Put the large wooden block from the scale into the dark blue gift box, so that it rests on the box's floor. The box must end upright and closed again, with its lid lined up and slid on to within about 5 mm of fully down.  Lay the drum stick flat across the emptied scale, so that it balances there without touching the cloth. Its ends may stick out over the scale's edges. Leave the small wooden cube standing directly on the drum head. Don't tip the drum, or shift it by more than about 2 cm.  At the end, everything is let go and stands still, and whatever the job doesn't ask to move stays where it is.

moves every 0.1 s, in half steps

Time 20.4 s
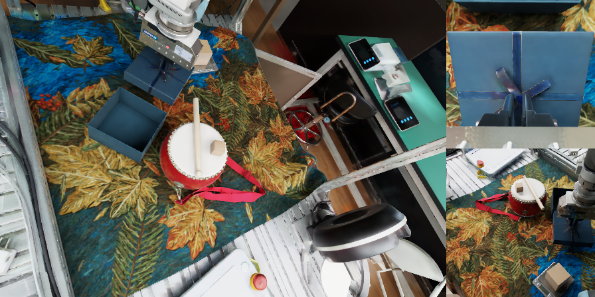C556 R513643379500600500594500465009

R500538500
R500540500
R498540499
R498542499
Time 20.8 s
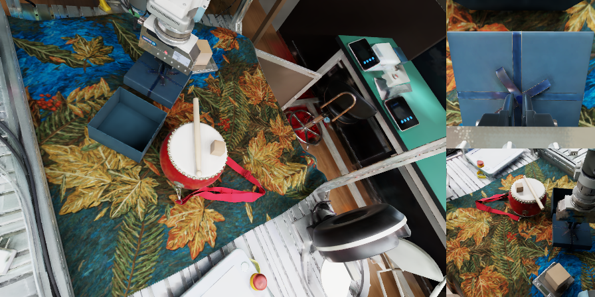C556 R513648379500600500594500465009

R498544499
R498542499
R498540499
R498536499
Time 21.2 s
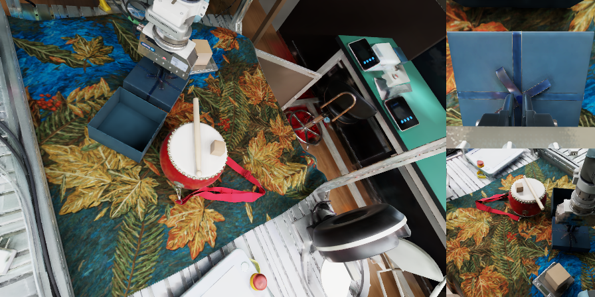C556 R513653379500600500594500465009

R498532499
R498528499
R498524499
R498520499
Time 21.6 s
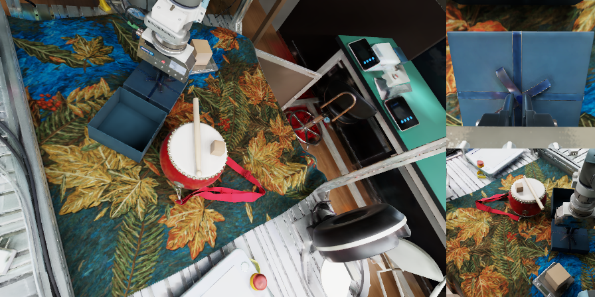C556 R513656379500600500594500465009

R499516497
R499514497
R499510497
R500508500500500500521
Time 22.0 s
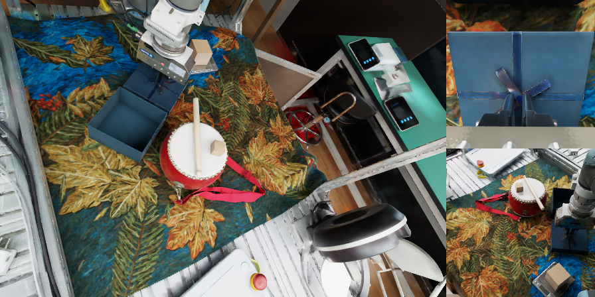C556 R513658379500600500594500465010

R500504500500500500521
R500504500500500500518
hold
hold
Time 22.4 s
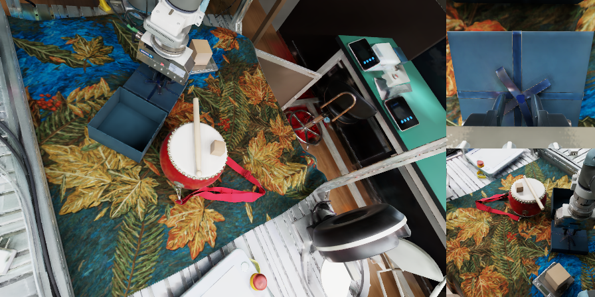C556 R513658379500600500594500465029

hold
hold
R500488500500500500540
R500476500500500500540
R500464500500500500540
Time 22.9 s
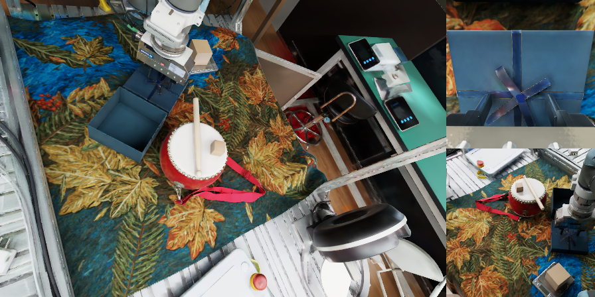C556 R513658379500600501594500465066

R499460497500500500523
R499468497500500500512
R499478497
R499486497
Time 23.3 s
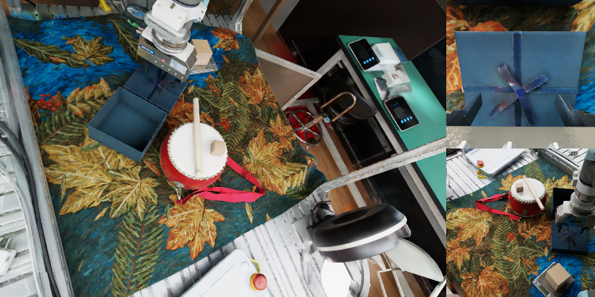C556 R513654379500600501594500465083

R501492498
R500494500
hold
hold
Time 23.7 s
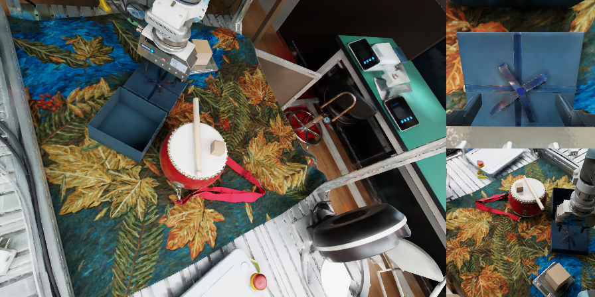C556 R513653379500600501594500465083

hold
R513498509500494500500
R547486531500480500500
R590470570500458500500
R631454616500434500500
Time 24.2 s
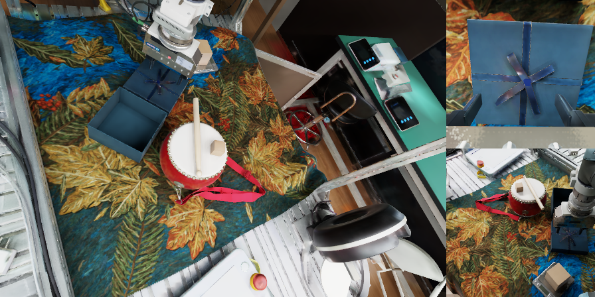C556 R517652383500600500596500472083

R655442661500414500500
R657436695500400500500
R618450662500420500500
R599454669500422500500
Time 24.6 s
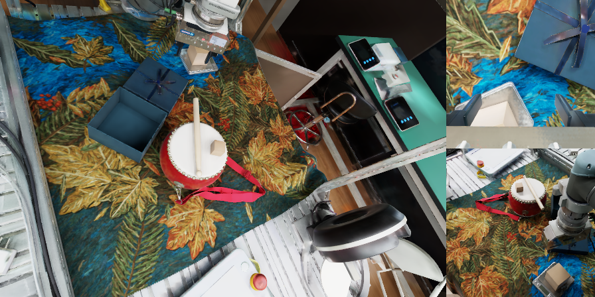C556 R535645402500600500600500508083

R574462656500430500500
R555470633500442500500
R535478597500458500500
R520488560500474500500
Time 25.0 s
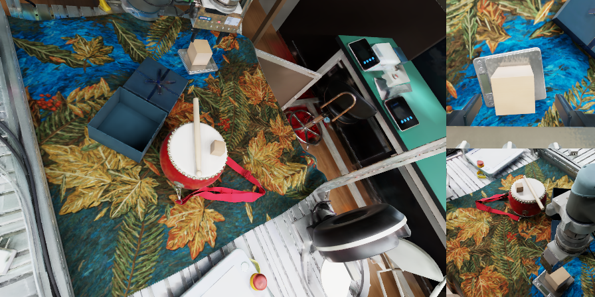C556 R542641418500600500595500532083

R510494532500486500500
R505498516500492500500
R503498508
hold
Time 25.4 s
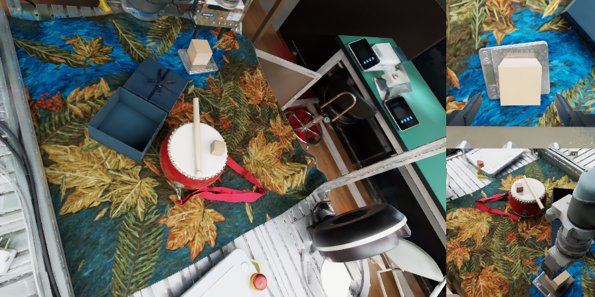C556 R543640421500600500593500536083

hold
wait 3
R499514497
R499526497
R499536497
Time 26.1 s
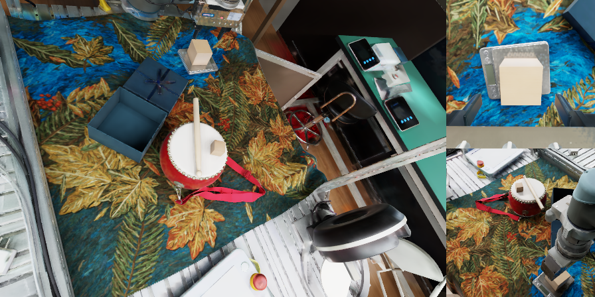C556 R543641421500600500593500537083

R498542499
R498542499
R500540500
R500538500
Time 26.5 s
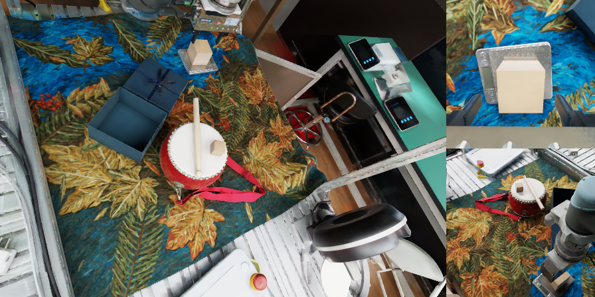C556 R543645421500600500593500537083

R500536500
R500532500
R497530501
R497526501
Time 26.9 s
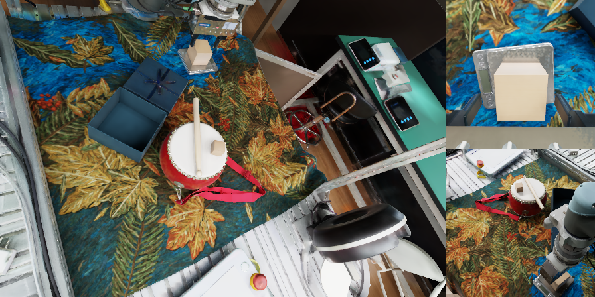C556 R544649421500600500593500537083

R497524501
R497522501
R500520500
R500516500
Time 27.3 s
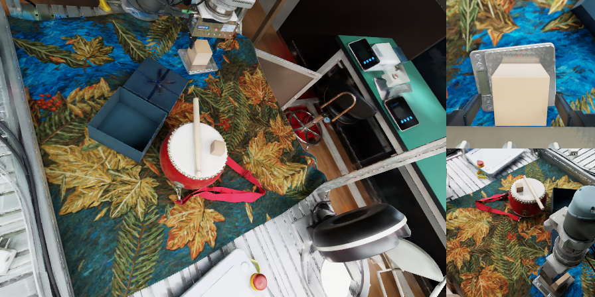C556 R543651421500600500593500537083

R500514500
R500512500
R499510502
R499510502
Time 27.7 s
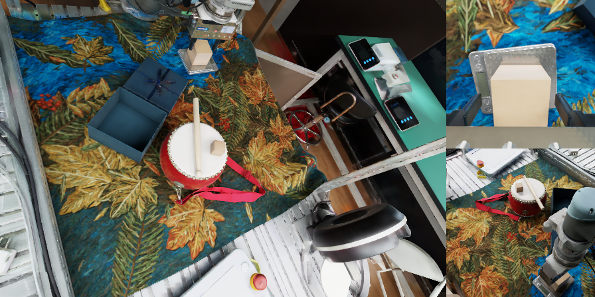C556 R543652421500600500593500537083

R499508502500500500460
R499506502500500500460
R499506502500500500460
R499504502500500500460
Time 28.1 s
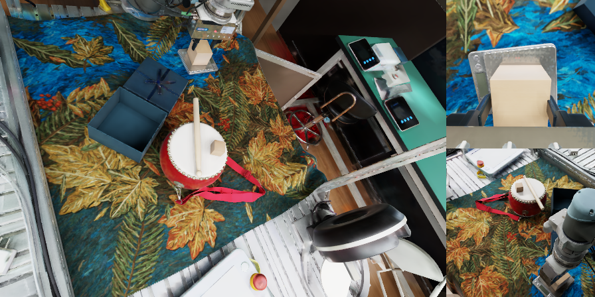C556 R543653421500600500593500537059

R499504502502500501460
R499504502502500501460
R499492502
R499480502
R499480502
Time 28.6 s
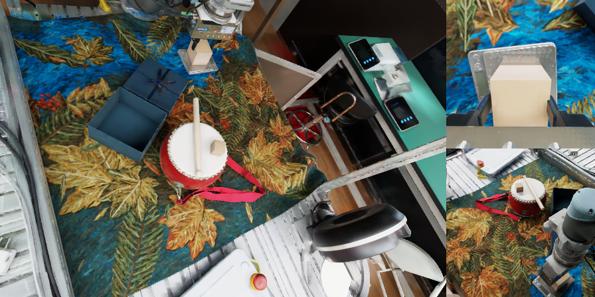C556 R543652421499600500593500537059

R500480500
R501486498
R501492498
R501496498
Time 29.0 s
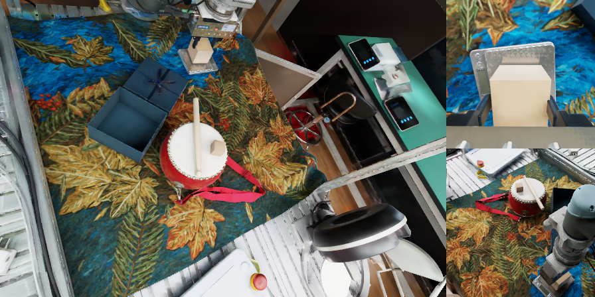C556 R543651421499600501593500537059

R500496500
R500498500
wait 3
R500498496
R499494484500496500490
R498488465500492500490
R496480444500484500490
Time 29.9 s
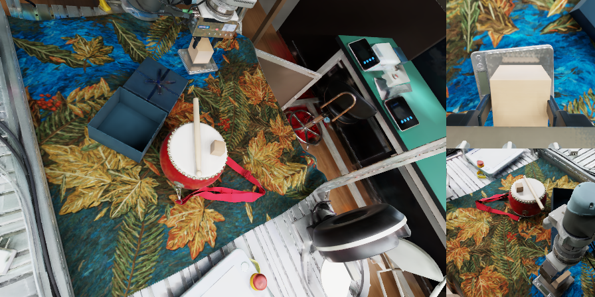C556 R543649419499600500592500538059

R493470419500478500490
R490464395500472500490
R481458373500466500490
R472454352500460500490
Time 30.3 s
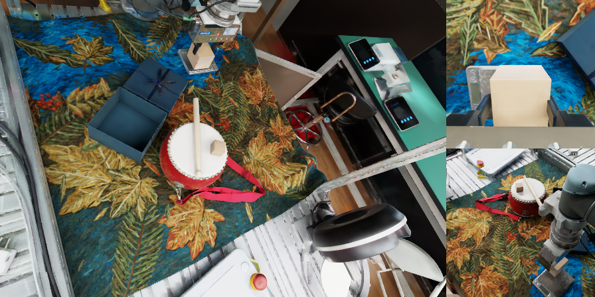C556 R542645408499600501588500548059

R460454335500456500490
R447454321500452500490
R432456311500450500490
R415460304500448500490
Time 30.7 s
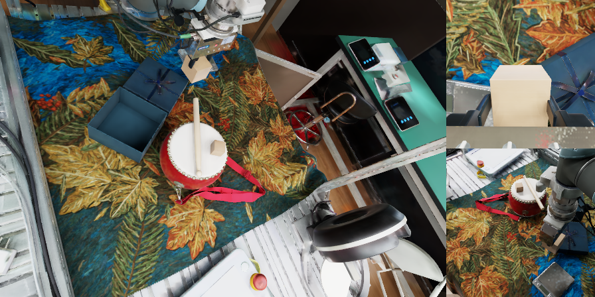C556 R537640388499600501576500564059

R400466303500446500490
R386472304500446500490
R375478312500448500490
R368484322500450500490
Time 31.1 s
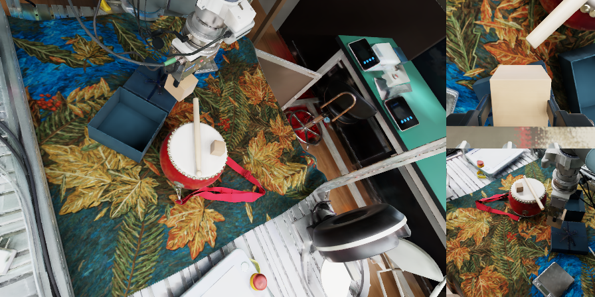C556 R525636365499600501560500580059

R362490337500454500490
R362496353500458500490
R370500373500462500490
R382502393500466500490
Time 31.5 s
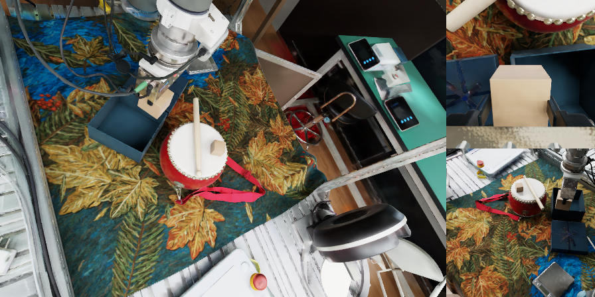C556 R509635347500600500545500589059

R401504417500474500490
R426504439500480500490
R451504461500488500490
R471504478500494500490
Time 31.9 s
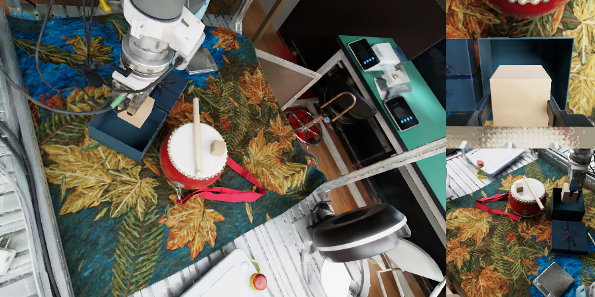C556 R500635338500600500536500593059

R483502489
R492502494
R495502497
R496502498
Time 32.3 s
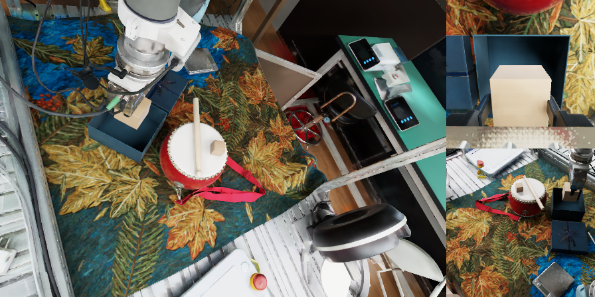C556 R498635337500600500535500594059

hold
hold
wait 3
R502512501
R502524501
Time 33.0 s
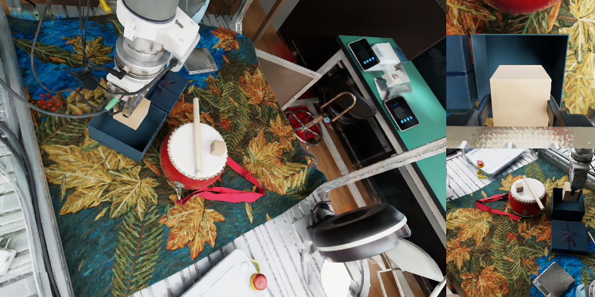C556 R498635337500600500536500593059

R502536501
R501544503
R501548503
R501550503
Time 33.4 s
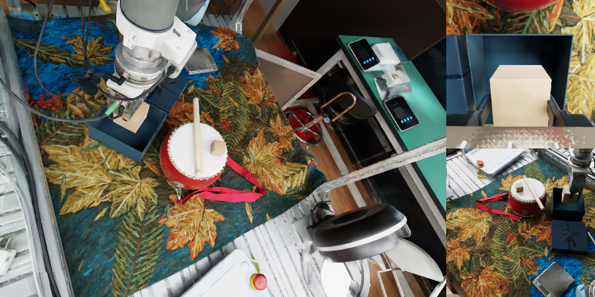C556 R498640337500600500536500593059

R501542503
R502542501
R502544501
R502546501
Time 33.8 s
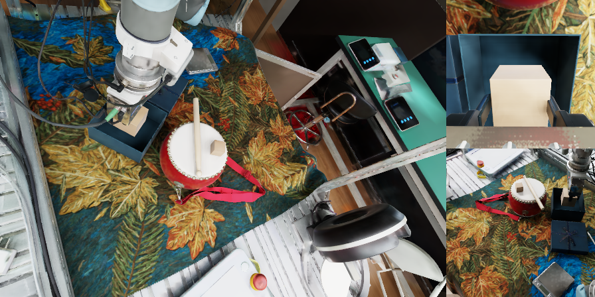C556 R498645337500600500535500593059

R501550503
R501550503
R501552503
R501542503
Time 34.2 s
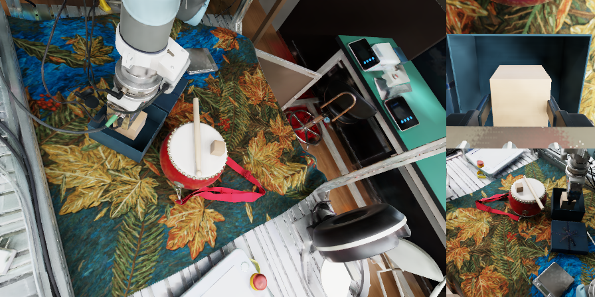C556 R498651337500600500536500593059

R499536502
R499530502
R499524502
R501518503
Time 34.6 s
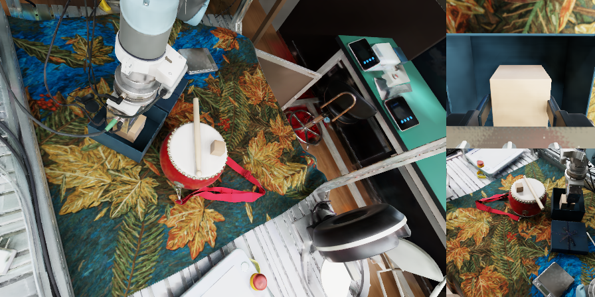C556 R498654337500600500536500593059

R501514503
R501512503
R502508501500498500519
R502506501500498500519
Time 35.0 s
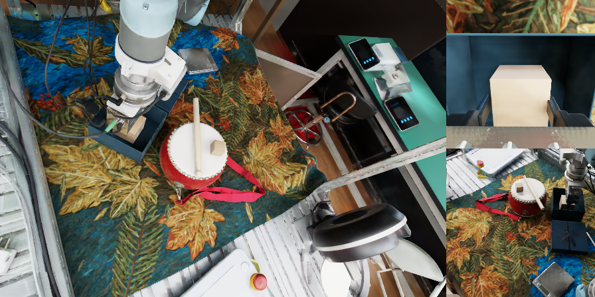C556 R498656337500600500535500594067

R502504501500498500518
hold
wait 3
R501488503
R500476500
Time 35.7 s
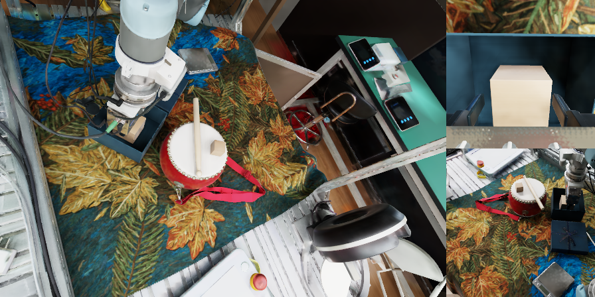C556 R498656337500600500535500594077

R500464500
R499452497
R499454497
R499452497
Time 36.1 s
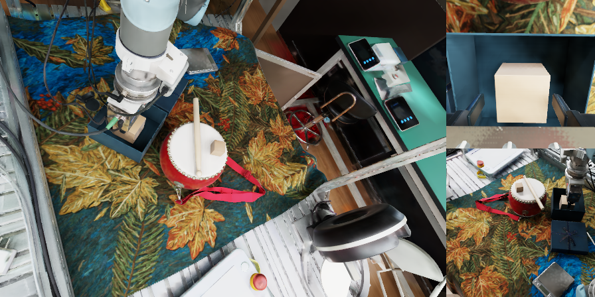C556 R498652337500600501535499594077

R499450497
R499448497
R499446497
R499450497
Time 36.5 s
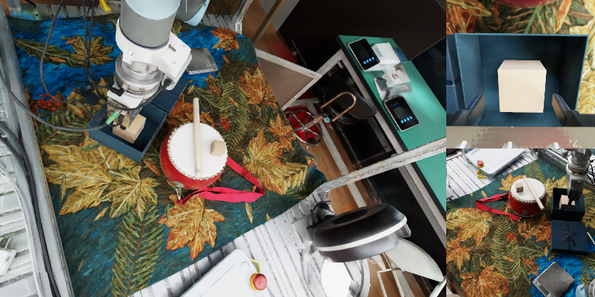C556 R498647337500600501535499594077

R499462497
R500474500
R500484500
R500488500
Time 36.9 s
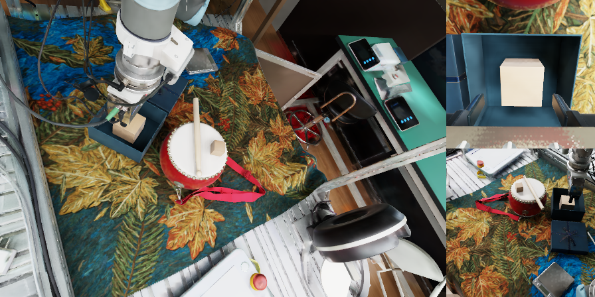C556 R498644338500600501535499594077

R499492497
R499492497
R499494497
R499496497
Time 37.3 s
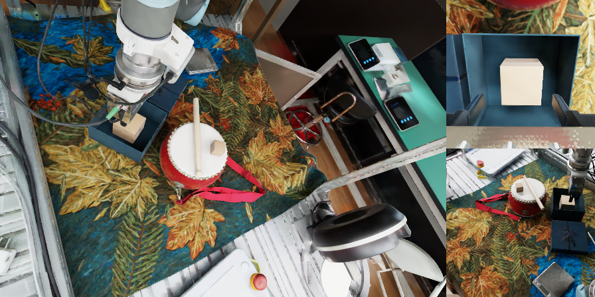C556 R498643337500600500535500594077

hold
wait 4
R501502503500502500500
R503502508500508500500
R506502514500516500500
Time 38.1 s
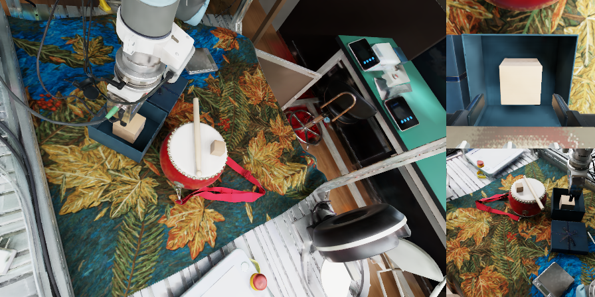C556 R498642337500600500536500593077

R510502523500524500500
R515502532500534500500
R521502542500544500500
R523502551500552500500
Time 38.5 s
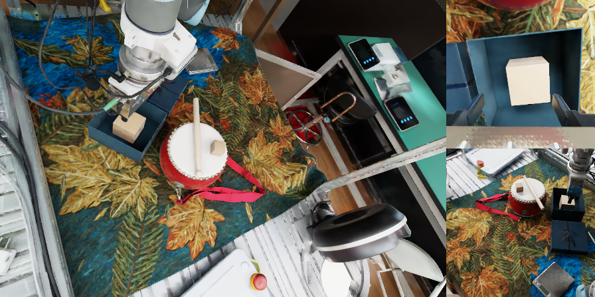C556 R499643341500600500548500588077

R526504559500562500500
R528506567500568500500
R530508572500574500500
R530508577500580500500
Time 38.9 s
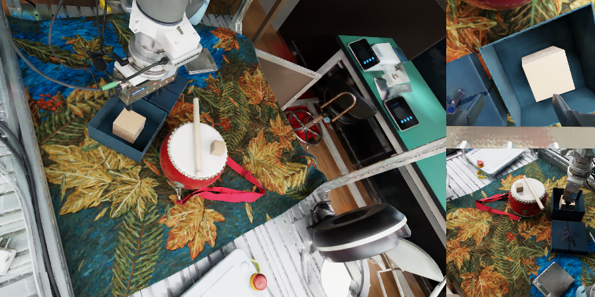C556 R503643348500600500570500572077

R530510581500584500500
R531512584500586500500
R530516586500588500500
R530518586500588500500
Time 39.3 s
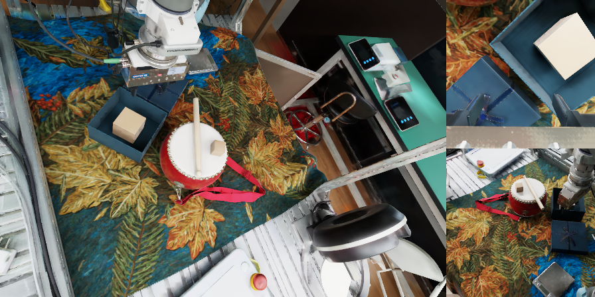C556 R506644358500600500591500543077

R528520585500588500500
R525522581500586500500
R524522578500582500500
R523522573500578500500
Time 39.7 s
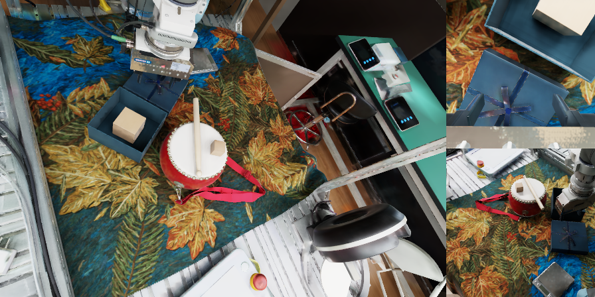C556 R509646367500600500600500508077

R520522569500572500500
R517522563500566500500
R514520555500558500500
R512518547500550500500
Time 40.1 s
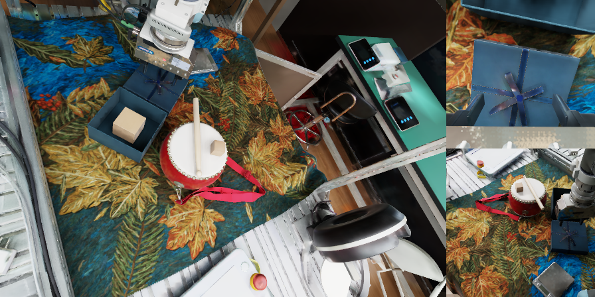C556 R512649375500600500598500479077

R510516537500540500500
R507512529500528500500
R504508518500518500500
R503506511500510500500
